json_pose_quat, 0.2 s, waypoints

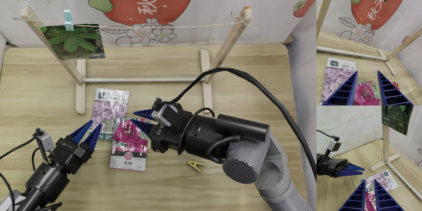R 344 -22 247, 38 84 -38, 87 -47 -16, 18. L 352 102 136, 80 -58 -18, -38 -71 59, 41. Camera 215 -70 954, 21 -2 -98, -7 -100 0
{"right": {"position": [0.344, -0.022, 0.247], "rotation": [0.342, -0.735, -0.388, -0.440], "gripper": 0.018}, "left": {"position": [0.352, 0.102, 0.136], "rotation": [0.381, 0.768, 0.009, 0.515], "gripper": 0.041}}

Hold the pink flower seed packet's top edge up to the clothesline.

{"right": {"position": [0.318, -0.030, 0.186], "rotation": [0.319, -0.751, -0.371, -0.444], "gripper": 0.008}, "left": {"position": [0.335, 0.089, 0.110], "rotation": [0.334, 0.815, 0.003, 0.474], "gripper": 0.042}}
